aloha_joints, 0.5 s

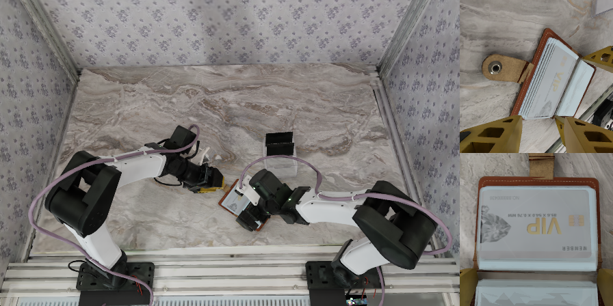R joints 50 84 29 -3 -1 -4, 200 -65 19, 33 42 -85, 81 -59 2, 91. L joints -32 99 51 -21 40 -32, 240 36 58, -9 -69 -71, -8 -71 70, 29. Camera -166 -7 970, 50 0 -87, 0 -100 -1
[-0.565, 1.736, 0.896, -0.362, 0.706, -0.567, 0.31, 0.869, 1.469, 0.511, -0.054, -0.023, -0.066, 0.98]

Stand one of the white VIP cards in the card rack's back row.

[-0.565, 1.736, 0.896, -0.362, 0.706, -0.567, 0.30, 0.865, 1.480, 0.529, -0.019, -0.029, -0.042, 0.98]
